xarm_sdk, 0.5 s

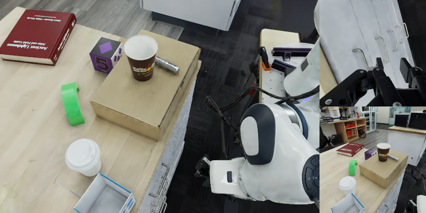R 312 394 -36, 41 -18 -90, -76 47 -44, 32. Camera 387 614 647, 11 -53 -84, -98 -21 0
arm.set_servo_cartesian([311.6, 393.7, -35.7, -153.7, 2.9, -120.4])
arm.set_gripper_position(310)

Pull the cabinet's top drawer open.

arm.set_servo_cartesian([327.6, 413.7, -63.0, -133.7, 2.7, -108.8])
